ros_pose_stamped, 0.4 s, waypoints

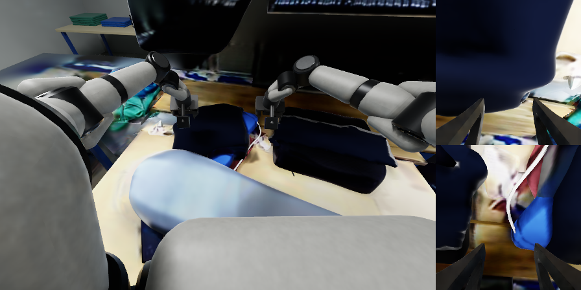R 612 -142 145, 31 -4 -95, 12 99 -1, 49. L 621 180 148, 31 1 -95, -5 100 0, 49. Base. Camera 62 58 571, 68 0 -73, -1 -100 -1
right_pose: {position: {x: 0.6120, y: -0.1415, z: 0.1445}, orientation: {x: 0.059, y: 0.986, z: -0.013, w: 0.157}}
right_gripper: {position: 0.0489}
left_pose: {position: {x: 0.6212, y: 0.1803, z: 0.1478}, orientation: {x: -0.026, y: 0.987, z: 0.003, w: 0.157}}
left_gripper: {position: 0.0492}
base: {forward: 0.0000, left: 0.0000, turn_left: 0.000}

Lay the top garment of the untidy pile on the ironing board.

right_pose: {position: {x: 0.6121, y: -0.1415, z: 0.1448}, orientation: {x: 0.058, y: 0.986, z: -0.013, w: 0.158}}
right_gripper: {position: 0.0497}
left_pose: {position: {x: 0.6213, y: 0.1801, z: 0.1479}, orientation: {x: -0.026, y: 0.987, z: 0.002, w: 0.157}}
left_gripper: {position: 0.0493}
base: {forward: 0.0018, left: 0.0171, turn_left: 0.040}
